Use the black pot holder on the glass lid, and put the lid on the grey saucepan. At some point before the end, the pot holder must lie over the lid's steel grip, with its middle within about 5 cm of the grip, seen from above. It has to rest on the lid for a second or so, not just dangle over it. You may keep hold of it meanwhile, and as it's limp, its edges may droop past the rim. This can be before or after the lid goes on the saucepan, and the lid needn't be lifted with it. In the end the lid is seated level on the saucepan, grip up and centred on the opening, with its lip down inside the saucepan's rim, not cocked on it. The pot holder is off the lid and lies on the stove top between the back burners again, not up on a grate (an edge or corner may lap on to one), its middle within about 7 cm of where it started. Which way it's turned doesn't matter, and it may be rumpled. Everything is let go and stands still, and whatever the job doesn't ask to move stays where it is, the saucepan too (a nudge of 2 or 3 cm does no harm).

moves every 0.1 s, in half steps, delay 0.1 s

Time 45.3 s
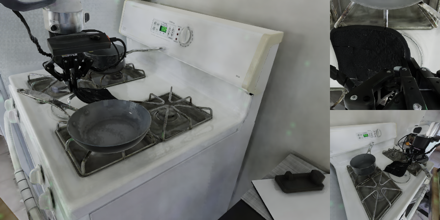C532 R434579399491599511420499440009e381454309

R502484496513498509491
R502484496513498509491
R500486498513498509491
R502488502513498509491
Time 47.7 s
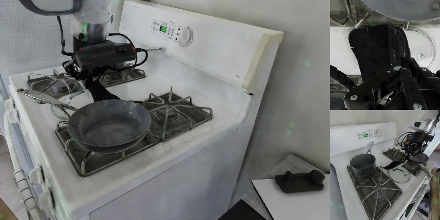C532 R445577401477593529421499439009e390452310

hold
hold
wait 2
R519502521
R538502544
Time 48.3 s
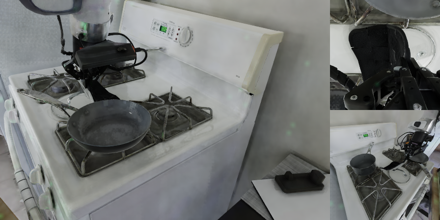C532 R444577402477593529421499439009e391452311

R557506563
R572510572
R582518572
R590520569
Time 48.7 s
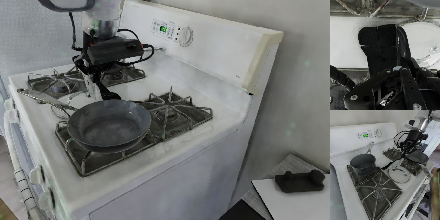C532 R450575410476592531422500438009e397453315

R571520550
R567516546496504496491
R562514541496504496491
R560510539496504496491
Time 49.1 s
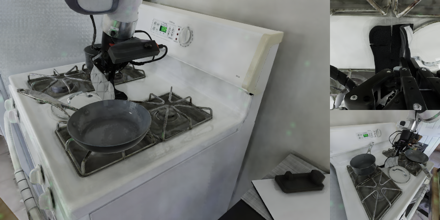C532 R458577418475592530422499438009e407454323

R548508527496504496491
R543508524496504496491
R537506520496504496491
R535504518496504496491
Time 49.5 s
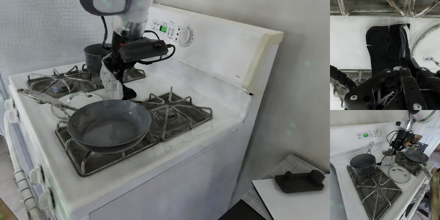C532 R464578422475592530422499438009e413456327

R533504514496502496491
R531504512496502496491
R529504510496502496491
R526504509496504496491
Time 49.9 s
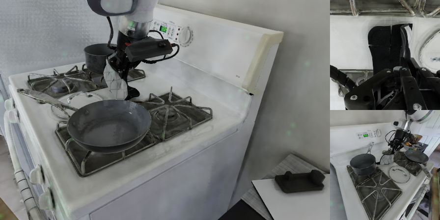C532 R467579426475592531422500438009e416457329

R526504509496504496491
R520502505496504496491
R518502501496502496491
R514502497
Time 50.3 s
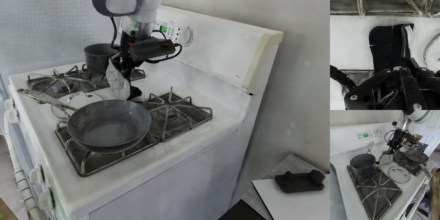C532 R469579427475592531422500438009e418458330

R512500495496502498491
R510500495496502498491
R510500495496502498491
R508500496
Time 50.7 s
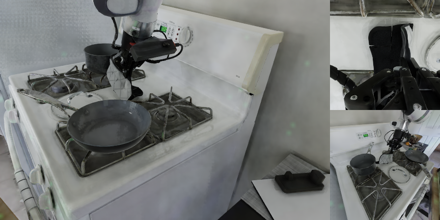C532 R470579427476592531421500438009e418458330

hold
hold
hold
R496500500
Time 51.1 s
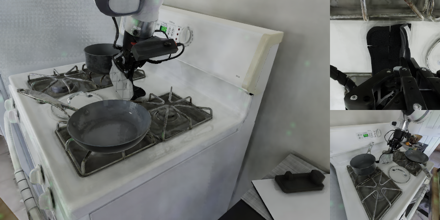C532 R471579427477593530421500439009e418458330

hold
hold
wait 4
R525500517
R550500533
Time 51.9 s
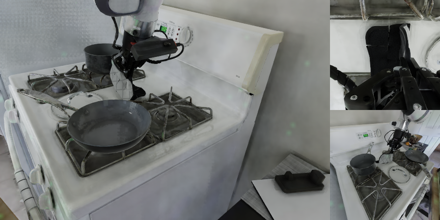C532 R471579427476593529421499439009e419459331

R556502539
R569506550
R575512556
R558512545
